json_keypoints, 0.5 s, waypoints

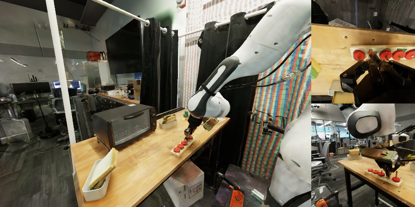R 416 -92 40, 29 4 -96, -8 100 1, 6. Camera 91 458 421, 72 -65 -24, -68 -73 -4
{"arm": {"points": [381.9, -96.4, 154.7, 417.3, -105.2, 39.6, 415.2, -78.8, 40.0]}}

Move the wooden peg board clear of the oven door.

{"arm": {"points": [381.2, -98.3, 150.0, 419.1, -119.1, 35.6, 415.3, -71.5, 35.6]}}
